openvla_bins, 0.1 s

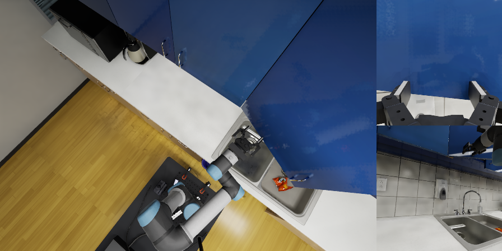R 330 38 883, 74 -66 13, 67 72 -20, 70. Camera 1445, 0 -27 -96

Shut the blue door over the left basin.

131 127 128 127 127 128 210
